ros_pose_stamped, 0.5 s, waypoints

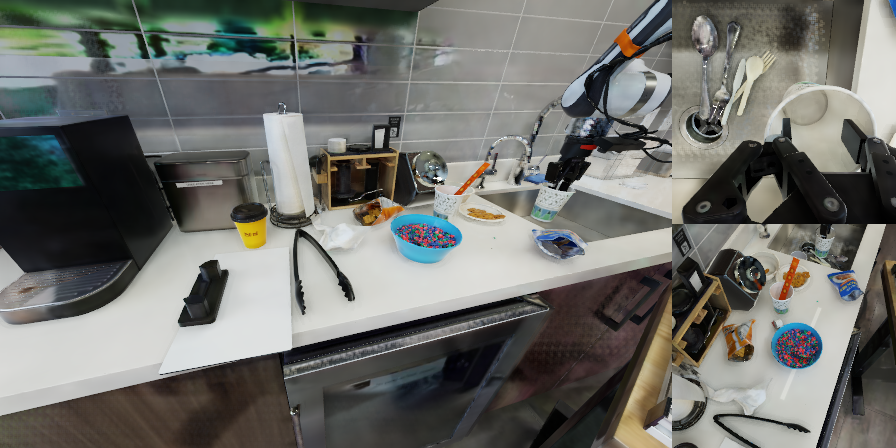R 397 -314 98, -1 3 -100, 32 95 2, 50. Camera 186 667 370, 74 -47 -49, -54 -84 0
pose: {position: {x: 0.3974, y: -0.3144, z: 0.0976}, orientation: {x: -0.161, y: -0.987, z: -0.013, w: 0.009}}
gripper: {position: 0.0504}

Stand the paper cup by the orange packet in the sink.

pose: {position: {x: 0.3993, y: -0.3248, z: -0.0465}, orientation: {x: -0.154, y: -0.988, z: -0.004, w: 0.005}}
gripper: {position: 0.0501}
